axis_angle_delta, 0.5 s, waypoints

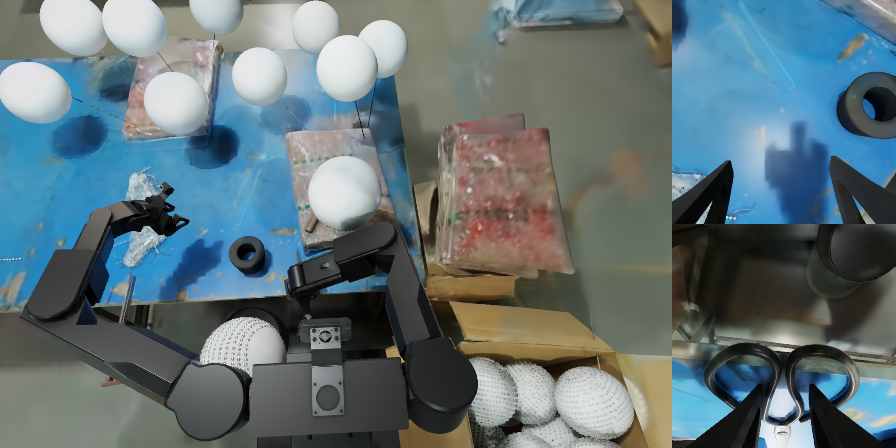R 338 86 13, 26 5 -96, -17 99 1, 32. L 516 441 224, 42 -41 -81, -69 -72 0, 67. Camera -24 -21 1209, 44 -1 -90, -4 -100 -1

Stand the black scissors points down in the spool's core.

right position: -0.4 -0.5 3.2; rotation: -0.48 0.56 -0.67 0.7; gripper: 0.0
left position: 0.0 0.0 0.0; rotation: -0.59 -0.58 -0.57 0.1; gripper: 6.8
